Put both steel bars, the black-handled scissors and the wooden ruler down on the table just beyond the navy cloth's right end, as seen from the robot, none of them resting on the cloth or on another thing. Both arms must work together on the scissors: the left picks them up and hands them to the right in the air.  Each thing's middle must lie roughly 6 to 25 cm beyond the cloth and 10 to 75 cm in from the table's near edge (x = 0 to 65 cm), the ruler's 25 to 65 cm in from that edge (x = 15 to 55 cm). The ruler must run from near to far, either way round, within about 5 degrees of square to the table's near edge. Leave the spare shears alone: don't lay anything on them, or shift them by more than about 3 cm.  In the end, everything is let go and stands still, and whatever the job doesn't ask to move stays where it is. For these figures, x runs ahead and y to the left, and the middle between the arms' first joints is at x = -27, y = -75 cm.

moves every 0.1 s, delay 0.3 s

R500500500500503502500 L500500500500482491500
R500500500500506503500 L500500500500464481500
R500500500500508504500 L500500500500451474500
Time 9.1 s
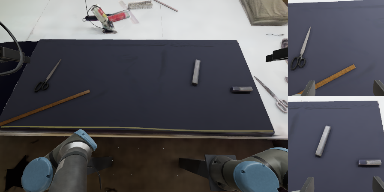C565 R617587325498588548600502500088 L390589327500589546600502497088

R500500500500508504500 L500500500500452474500
R500500500500508504500 L500499500500452474500
R500500500500508505500 L500499500499452475500
R500500500500508505500 L500499501499452475500
R500500500500508505500 L500500501499452475500
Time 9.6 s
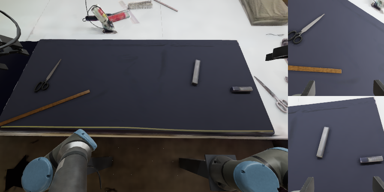C565 R617587325498588548599507491088 L391589327500589546580472553088

R500500500500508504500 L500500500500452474500
R500500500500508504500 L500500500500451474500
R500500500500508504500 L500500500500451474500
R500500500500507504500 L500500500500452475500
R500499501500504503500 L500500500500470484500
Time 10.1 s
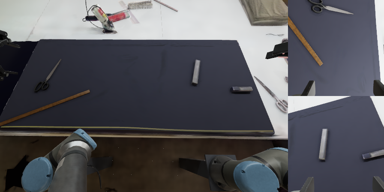C565 R617587325498588548597514478088 L391589327501589546505454589088

L500500500500488494500
hold
hold
hold
L497502503499499499500
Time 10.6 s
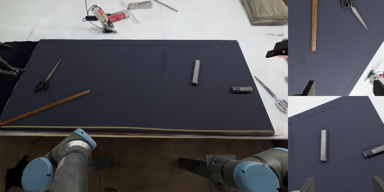C565 R617587325498588548594518471088 L391589327501589546451460577088

L487507509498496498500
L473516519495492496500
L459527528493488495500
L450539535490484493500
L443550540489481493500
L440562542487480492500
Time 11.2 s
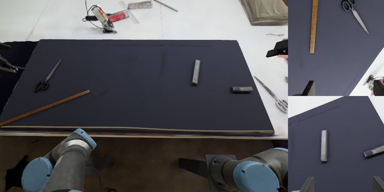C565 R617587325498588548594518471088 L385593331501590543445465576088

L439574543486479493500
L442584541486478494500
L447590537486477496500
L453593531487478497500
L461591525487480497500
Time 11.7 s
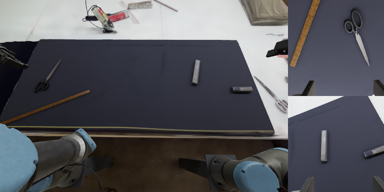C565 R617587325498588548594518471088 L358620350501597525421486560088

L469585519489482498500
L477574513491485499500
L484558508493489500500
L491535504496494500500
L496515502498497500500
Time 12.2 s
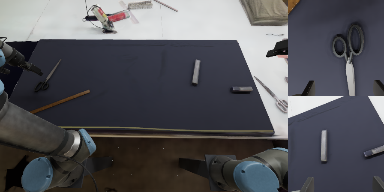C565 R617587325498588548594518471088 L339661362501600505405499532088

L499503501
hold
hold
hold
R502505503499503500500
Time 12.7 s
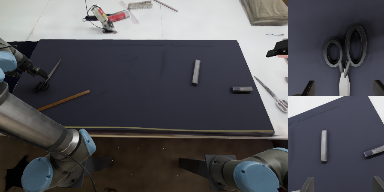C565 R617587325498588548594518471088 L336673364501600500403501525088

R505517514496509502500
R512535528492517505500
R520556539489525507500
R530575543486533509500
R540591542484538510500
R549603535483541511500
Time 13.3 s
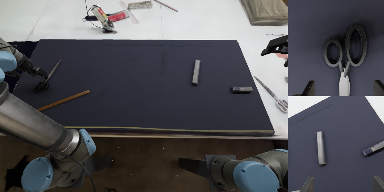C565 R620594332501590543588520457088 L336673364501600500403501524088

R554610524484542510500
R555611511484542509500
R552605499485539507500
R545592491487534506500
R534572487491526505500
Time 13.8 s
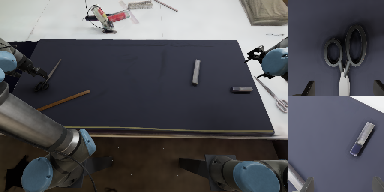C565 R640638348504598517543514411088 L336673364501600500403501524088

R521545489494516503500
R509520494497507501500
R502506498
hold
hold
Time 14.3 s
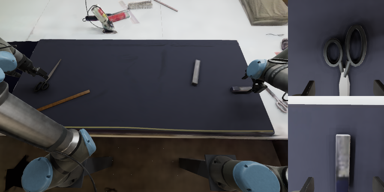C565 R657671345500600500500500400088 L336673364501600500403501524088

hold
R501506499500500500471 L500506501500500500464
R501512500500500500471 L499512501500500500464
R502517500500500500472 L499516502500500500466
R502517500500500500488 L499516501500500500482
R503516499 L499516501
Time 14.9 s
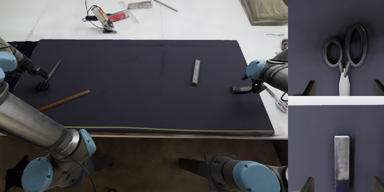C565 R657673345500600500499500400079 L336674364501600500403501524078

R502515499 L499515501
R502512499 L499512501
R501509499 L499509500
R501507499 L500507499
R500506499 L500505499
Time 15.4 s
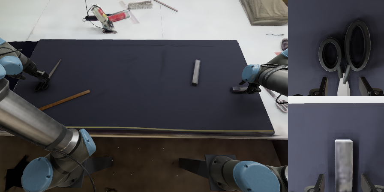C565 R658680345500600500499500400059 L335681365501600500403501524052

R500504499 L500503499
R500502499500500500460 L500501500500499500460
R500500499500500500460 L500500500500499500460
R500499498499500500460 L500500500500499500460
R500498499499500500460 L500500499500500500465
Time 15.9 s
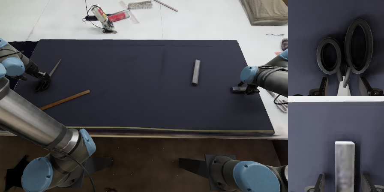C565 R658682345500600500499500400058 L335683365501600500403501524051

R500497500500500500474 L500500500500500500478
R500497501501500500473 L500500500500500500478
R500496502501500500473 L500500500500500500478
R500496501 L500499500
R500491501 L500493500
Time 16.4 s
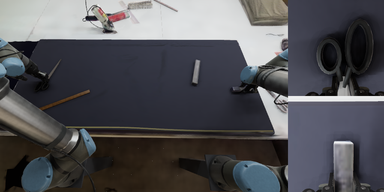C565 R658682345500600499499499400027 L335683365501600500403501524022

R500486502 L500487500
R500483502 L499482500
R500483502 L499482501
R500483502 L499483501
R500489502 L499489501
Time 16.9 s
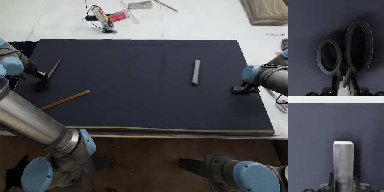C565 R658680345500600499499499400027 L335681364501600500403501524022

R500494502 L499494501
R500498502 L499498501
R500498502 L499498501
R500498502
R500498502 L500498501
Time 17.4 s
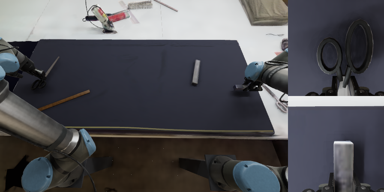C565 R658675345500600499499499400027 L335676365501600500403501524022

R500498502
R500498501
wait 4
R503500504
R511498516
R523497531
R535497545
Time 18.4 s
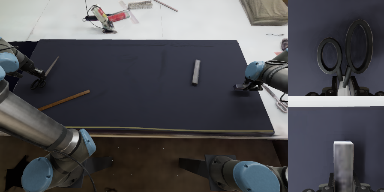C565 R658675345500600500499500400027 L335676365501600500403501524022

R545498553
R554500558
R561504557
R565508554
R565511547
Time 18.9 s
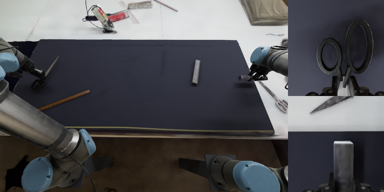C565 R672673363500600500499500400027 L335676365501600500403501524022

R561513538
R553514529
R542512520
R526509511
R511505503
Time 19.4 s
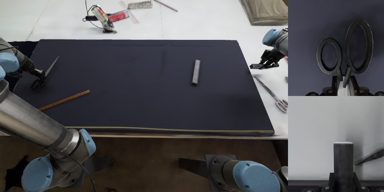C565 R701676386500600500499500400027 L335676365501600500403501524022

R502503500
hold
hold
hold
hold
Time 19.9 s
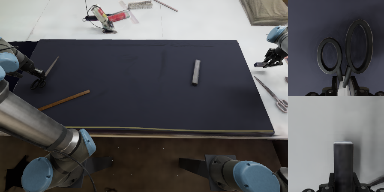C565 R710679390500600500499500400027 L335676365501600500403501524022

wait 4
R500506499
R500512499
R500517500
R500518500
R500517499
R499517499
R499511499
R499508500
R500506500
